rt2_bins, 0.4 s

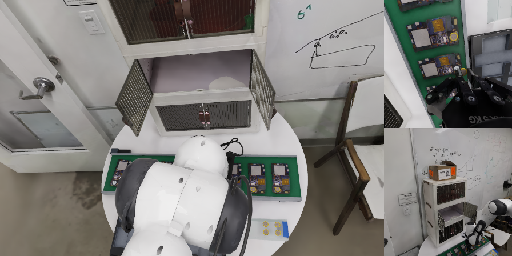R 544 -26 99, 1 2 -100, -99 10 0, 20. Camera 166 -185 1166, 50 20 -84, 14 -98 -15

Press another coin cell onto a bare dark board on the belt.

0 130 130 117 128 128 132 255
